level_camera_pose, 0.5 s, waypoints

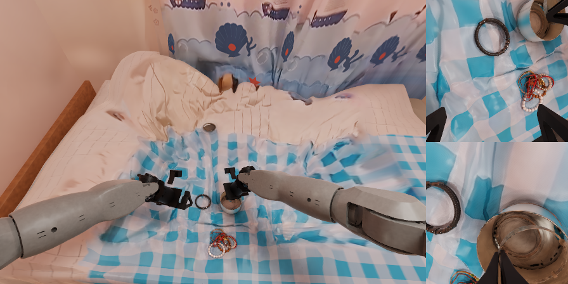R 69 897 414, -33 94 6, 91 30 28, 2. L -128 802 349, 42 89 14, 87 -36 -33, 89. Base. Camera 981, 0 77 63, 100 0 0
R517724354467594506591530528002 L468701337542589514587464467089 B500500500

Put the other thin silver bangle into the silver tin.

R517732353467594507591530528000 L468701337542590514588464468090
